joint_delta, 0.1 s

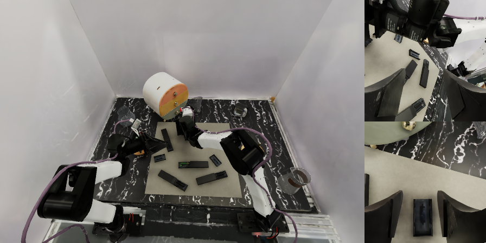R joints 39 129 82 17 22 13, 490 14 52, 86 21 -46, 23 -97 0, 56. L joints -6 87 26 62 59 -48, 296 115 189, 43 -90 1, -62 -28 73, 60. Camera -81 8 817, 62 2 -78, -1 -100 -3

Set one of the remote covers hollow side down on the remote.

R499497495499497499500 L502505498503492504499
